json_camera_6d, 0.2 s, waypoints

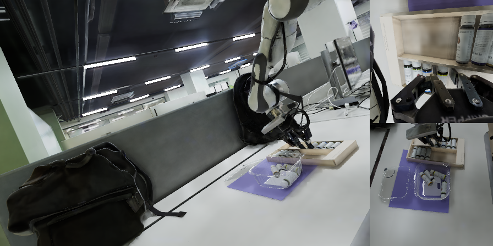R 535 110 822, 51 80 -32, -25 49 84, 28. Camera 362, -37 -93 -5
{"arm": {"position": [0.535, 0.110, 0.822], "rotation": [-0.825, 0.344, -0.448, -0.249, 0.490, 0.835], "gripper": 0.028}}

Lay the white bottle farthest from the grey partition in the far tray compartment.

{"arm": {"position": [0.537, 0.105, 0.813], "rotation": [-0.817, 0.357, -0.452, -0.235, 0.509, 0.828], "gripper": 0.028}}
